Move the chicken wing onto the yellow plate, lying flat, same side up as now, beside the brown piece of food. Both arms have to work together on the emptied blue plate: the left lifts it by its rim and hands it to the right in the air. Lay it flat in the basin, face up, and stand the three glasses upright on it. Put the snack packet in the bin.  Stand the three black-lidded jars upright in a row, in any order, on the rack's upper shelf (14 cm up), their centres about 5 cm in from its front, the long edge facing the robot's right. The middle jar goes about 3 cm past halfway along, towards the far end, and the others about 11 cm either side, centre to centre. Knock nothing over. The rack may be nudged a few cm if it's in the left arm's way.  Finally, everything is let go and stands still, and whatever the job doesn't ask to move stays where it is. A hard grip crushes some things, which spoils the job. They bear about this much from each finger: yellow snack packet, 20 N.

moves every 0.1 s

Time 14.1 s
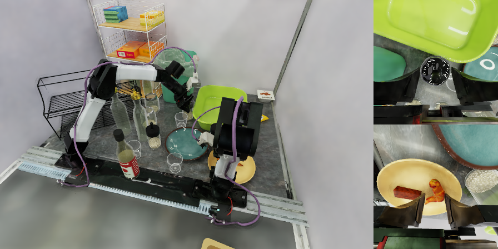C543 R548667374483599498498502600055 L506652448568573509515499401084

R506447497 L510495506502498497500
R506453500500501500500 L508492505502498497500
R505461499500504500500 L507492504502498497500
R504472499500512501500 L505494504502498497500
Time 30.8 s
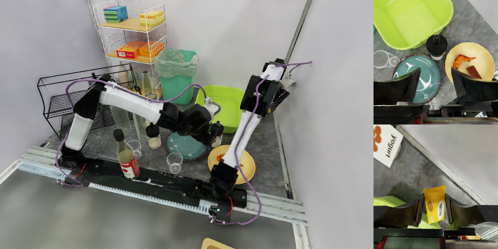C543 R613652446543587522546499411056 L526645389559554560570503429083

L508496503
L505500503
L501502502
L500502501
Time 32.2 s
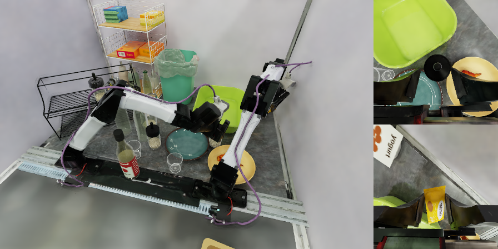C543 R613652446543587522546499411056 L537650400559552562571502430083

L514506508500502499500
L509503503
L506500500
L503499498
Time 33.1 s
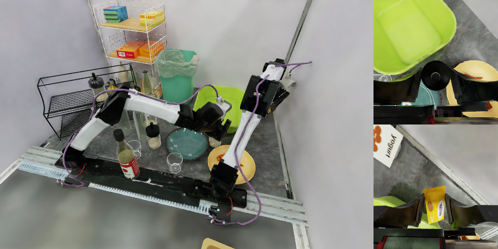C543 R613652446543587522546499411056 L540652402561551561570502429066

L501499499500500499468
L500499500500500500481
L500500500500500500481
L500500500500500500481
L495488498499499502490
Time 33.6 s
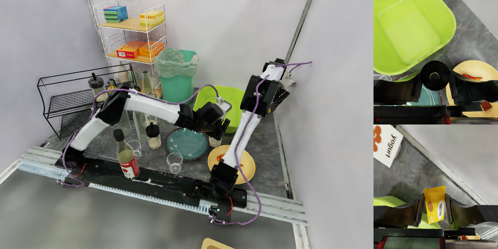C543 R613652446543587522546499411056 L541652402561551561570502428060

L490478497499499505490
L486461497499499505490
L485446497500499503490
L479436497
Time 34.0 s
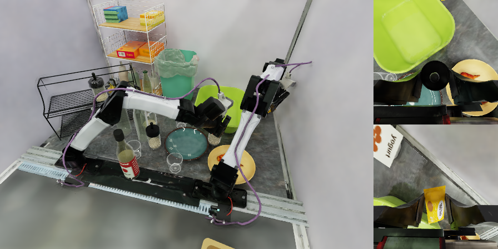C543 R613652446543587522546499411056 L540648402559554560569504428060

L474426496500498500490
L471419496500498497490
L472413496501498493490
L477422497501498491490
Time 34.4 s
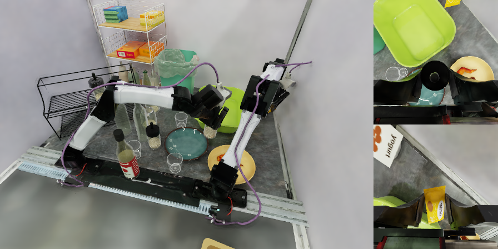C543 R613652446543587522546499411056 L534634402557557560569507428060

L481435497501498491490
L487453497501498493490
L490467497501498495490
L492472497501498496490
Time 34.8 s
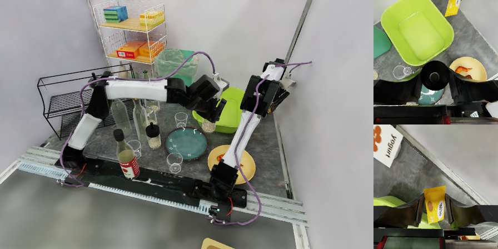C543 R613652446543587522546499411056 L532627402558555560569505428060

L493472497501498495490
L494471498501498494490
L494470498501498494490
L495471498501498494490
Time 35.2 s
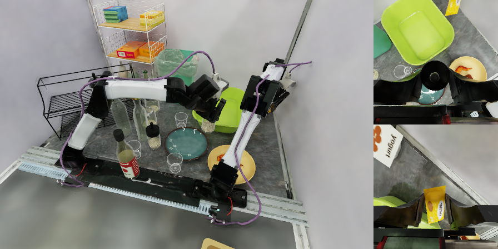C543 R613652446543587522546499411056 L531626401558555560570505428060

L495473498501498495490
L497481499501498496490
L499492500
L500504501
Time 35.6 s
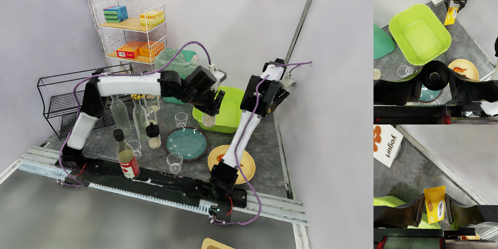C543 R613652446543587522546499411056 L530617401560551562571502430060

L501510501
L501510501
L502510501
L502509500
L502509501
L502509500
L502509501
L502509500
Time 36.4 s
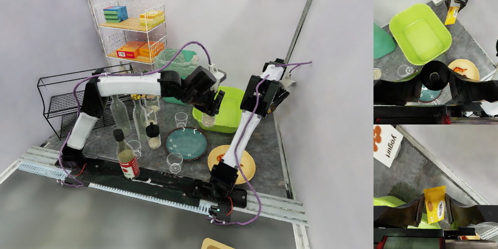C543 R613652446543587522546499411056 L530618401559551562571502430060

L502508500
L501505500
hold
hold
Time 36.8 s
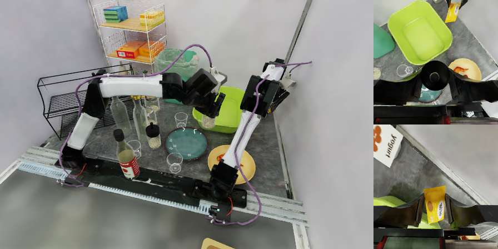C543 R613652446543587522546499411056 L530620401559552562571503430060

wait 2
L486498498499497500490
L473498495499494501490
R492491504502498500500 L455496490499491502490
R484481508504496500500 L443485485499490501490
R473470514507493499500 L432469481500489499490
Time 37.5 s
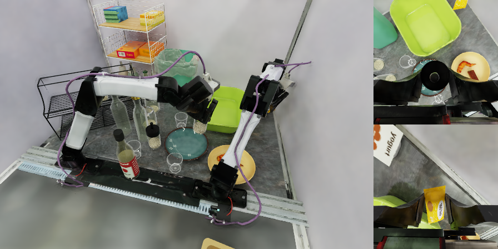C543 R612653446543588522546499411056 L522626399552557564574507433060

R465457519510491499500 L426461480500487497490
R460440526515489497500 L419464482500487498490
R458429532519489495500 L414474483500486500490
R456427532521489494500 L411485487500487502490
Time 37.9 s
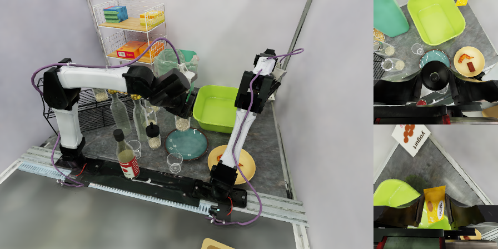C543 R600639454542584535556506418056 L499613390548556568581501441060

R453429532521488494500 L411492490500488503490
R451434531520488494500 L410496495500489504490
R451436532520488494500 L409497500500490504490
R450438531520488494500 L408500505500490504490
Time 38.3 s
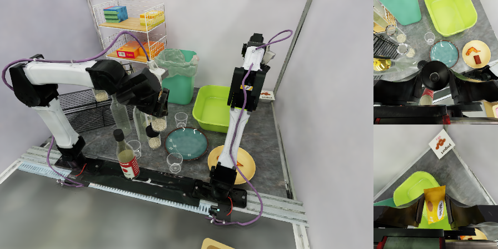C543 R584622463541573554567516428056 L475609387543558569585499447060

R450436530520488493500 L407502509501490505490
R450430529522488492500 L408505514501489506490
R451424529524488491500 L409507517502489508490
R452414528527488489500 L411510523502488510490
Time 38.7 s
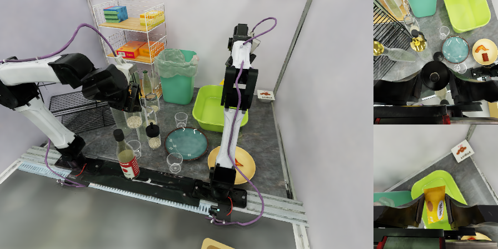C543 R566610471535563569577522440056 L451607389539559570589495454060

R454405528529488488500 L412511527502487511490
R454403526530488489500 L416512530502487513490
R453404524530489489500 L419512531502488515490
R452412522529489490500 L432511530501491513490
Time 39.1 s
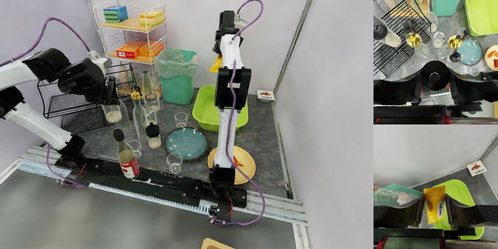C543 R549591480529544585586526457056 L428606397529560575594495468060

R451417521528488491500 L444510529501494512490
R449422523529487491500 L453509527501496511490
R448428526529487491500 L463507526501499509490
R443441530528487490500 L470507525501501508490
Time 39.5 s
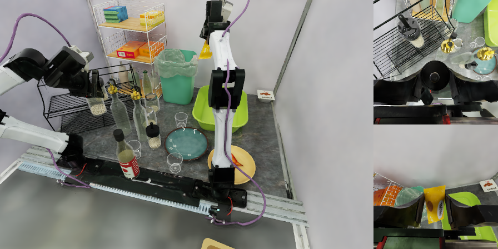C543 R534575484520524595592528473056 L412605406517559579598497480060

R438451532527487489500 L475506525501502508490
R434466535525487489500 L480504524501504507490
R433476535524488489500 L483502524501505505490
R436486533522488489500 L483502526502505504490
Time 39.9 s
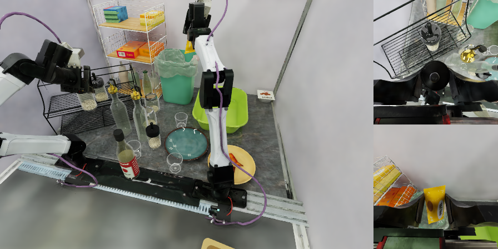C543 R510569495506502600597522494056 L398605414504558581600502493060

R439492530522487489500 L482501528503505503490
R449504525519486489500 L479501533503504502490
R455514522516486489500 L476500537503503501490
R470518515513488490500 L472499540504501501490
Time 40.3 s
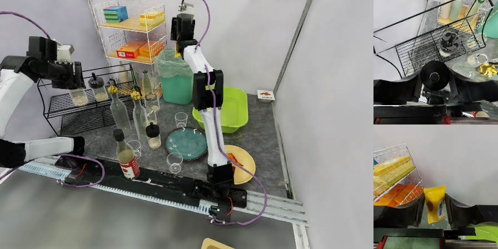C543 R495576502493492599599512508056 L385604421494557582600504505060

R481517510511490492500 L470499542505500500490
R491519505506493495500 L471499538506498499490
R497515501503495497500 L472499535508496499490
R500508498502497499500 L480501527509495498490
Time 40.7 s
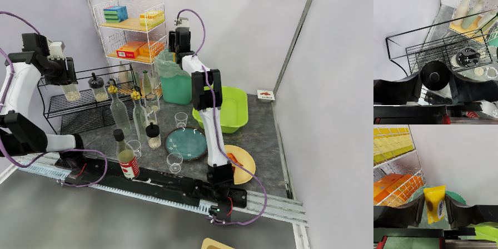C543 R491591504487496599599507513056 L373605429484556581598503518060

R502505496502498500500 L485503521509494498490
R506500496502499501500 L494511514508497498490
R509494497502500501500 L499516509508499499490
R509479497505500502500 L502523506506501499490
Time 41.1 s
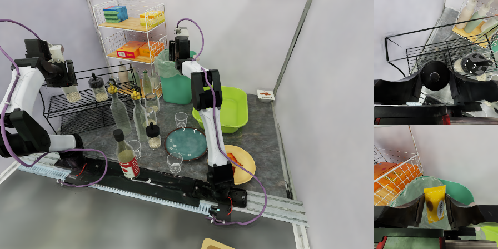C543 R491602504487503599599505513056 L371610431481553582598501521060

R509470498507500502500 L502525505505501499490
R509470497507500502500 L503521507503502499490
R508470497507500502500 L504517507502503499490
R508470497507500502500 L503509507502503499490
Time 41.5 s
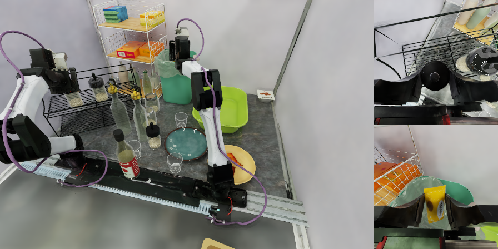C543 R491601504487503599599505513056 L371617431481554582598501521060

R508470497507500502500 L503503507503503499490
R507471497507500502500 L503501507503503500490
R504476498506499502500 L503502506503503500490
R501486499504499501500 L503502506503503500490
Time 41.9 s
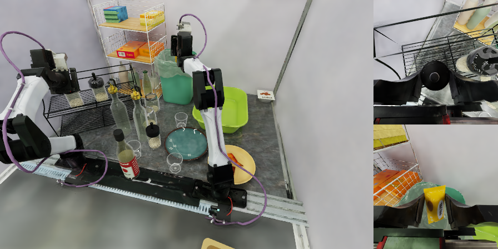C543 R493594503488497599599506512056 L371617431481554582598501521060

R497499500 L502502506502503499490
R497508501 L502502505502502499490
R497510502 L502501504
R498510502 L501502503
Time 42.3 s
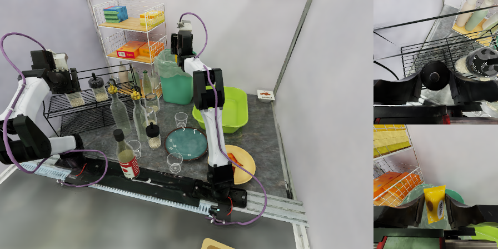C543 R493592503487494599599507513056 L371617432483552584598501520060

R498509502 L501501501
R498509501
R498508502
R498508501
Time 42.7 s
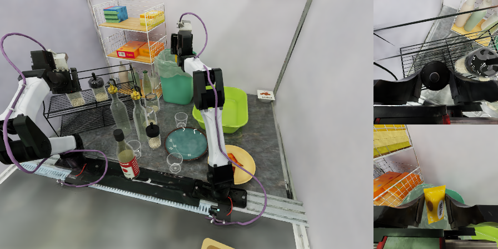C543 R493592503487494599599507513056 L372617432483551584598500519060

R498508501
R498508501
R498508501
R498508501
R499508501
R499507502
R500507502
R499506501
R500504501
hold
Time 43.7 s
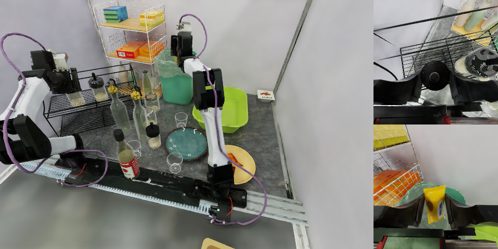C543 R493594504487496599599506513055 L372617432483551584598500519060

R501498500
R500498500
R500498500500500500521 L500503499
R501498500500500500521 L500506499
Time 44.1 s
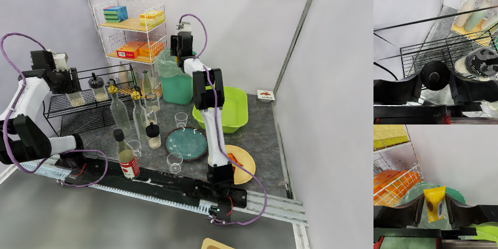C543 R493594504487496599599506513067 L372617432483551584598500519060

R501498500500500500517 L500506500499500500524
L500506500499500500525
L500506500499500500522
R500498500 L500507499
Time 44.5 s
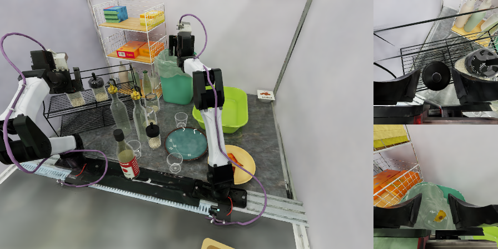C543 R493594504487497599599506513075 L372616433483551585598500519083

R500498500 L500508499
R500497500 L500508499
R499497500 L500507499
R499497500 L504500485496501499500
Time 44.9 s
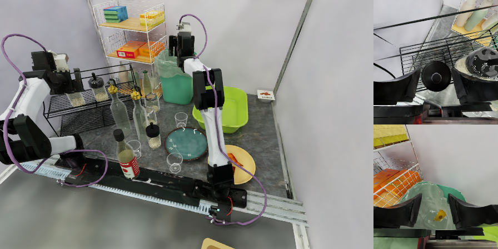C543 R493595504487497599599506513075 L372618433483551584598500519083

R500496500 L508492471495502499500
R501489493500500500500 L511483459495502499500
R502482486498500500500 L514473452496504500500
R501478474499498499500 L513471457497504500500
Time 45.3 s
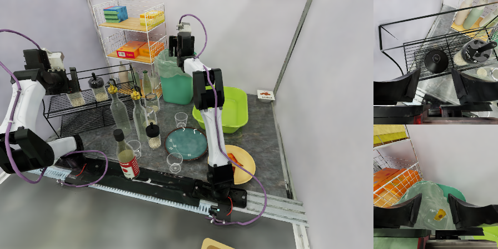C543 R493596503487500599599506513075 L373611423483550585598501519083

R501470463500497499500 L511475463496503500500
R500464444502492498500 L507480481492503498500
R496462432502487496500 L504479495491504498500
R491472420501483495500 L501473512490505497500
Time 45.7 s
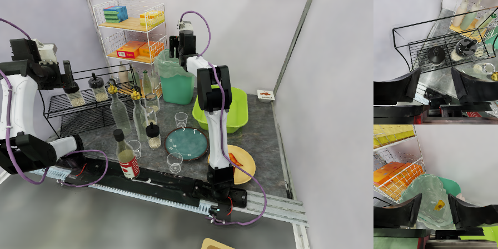C543 R494592489481504598598504518075 L374601419484551584598501518083

R486482415501481494500 L500472523489507497500
R482498413500481494508 L499475524492506498500
R480509415500481495508 L499479521495504498500
R481519419501482495506 L502487508497503499500
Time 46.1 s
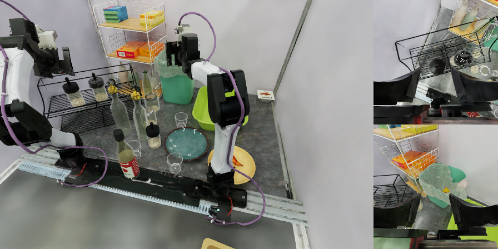C543 R491591466467508594595501533083 L372595428487558580599501515083

R484525423501482496500 L504490499
R486531426501483496500 L506493494
R486534427500483496500 L506496494
R486538427500482496500 L506497494
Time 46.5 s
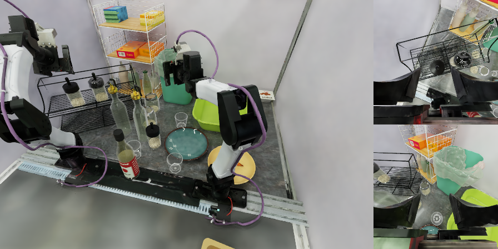C543 R487602442453514587588500547083 L371594429487559580599501515083

R486540428499482496500 L505496495
R488543429499482497500 L504496495
R489546429498483496500 L503497497
R490548430498483496500 L502499498
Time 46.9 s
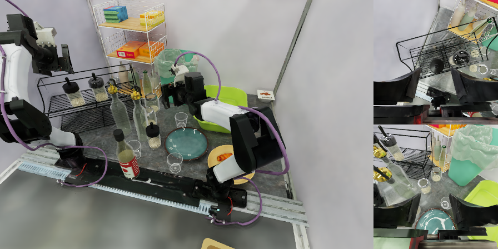C543 R484617418439521576578500563083 L372593428488559580599500514083

R491549431498484496500
R492550436498485496500
R493551440498486496500
R492545449499487497500
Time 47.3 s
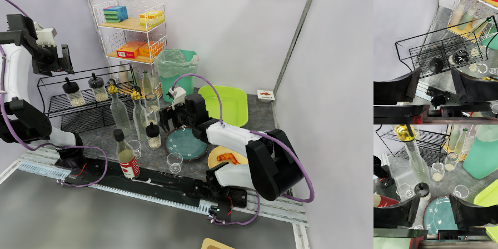C543 R481631398429525566568500574083 L373593427489560579599500514083

R492540455500487498500
R491533468500487498500
R490529477500488498500
R491519492499492498500
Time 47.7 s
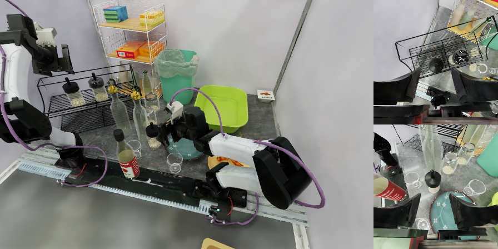C543 R478640388423528557559500581083 L373593427489560579599500513083

R491515500498496498500
R494510502
R496502502
R497495501504499502500
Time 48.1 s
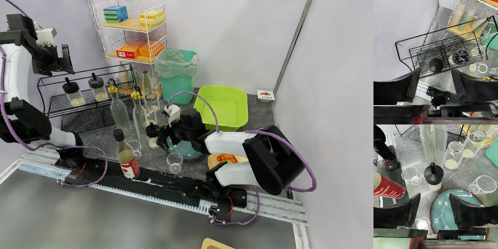C543 R477646388423534554558502581083 L373593427489560579599500513083

R497491501505499503500
R497492501504499502500
R498494500504499502500
R499495500503499501500
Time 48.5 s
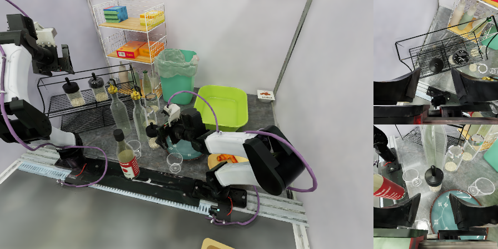C543 R476644389422532554558501582083 L373593427489560579599500513083

R499497500
hold
R501503499
R501504499
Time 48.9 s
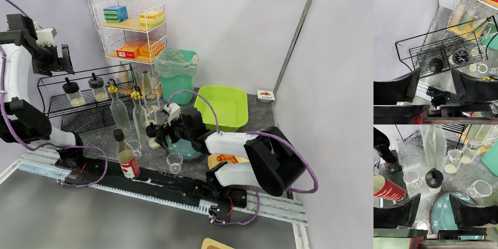C543 R476643389422530555557500582083 L373593427489560579599500513083

R501504499
R501504499
R501504499
R501504498
R501504498
R501504498
R501504499
R501504499
R501504499
R500503499
